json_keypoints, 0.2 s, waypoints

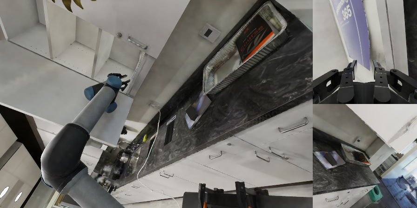R 767 301 769, 86 10 -50, -51 18 -84, 30. Camera 57 -530 733, 59 78 -21, 23 -41 -88
{"arm": {"points": [663.5, 288.9, 828.5, 779.4, 296.6, 789.5, 754.1, 305.4, 747.7]}}

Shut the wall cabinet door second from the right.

{"arm": {"points": [614.9, 281.6, 832.6, 730.5, 288.9, 792.7, 704.9, 297.9, 751.1]}}
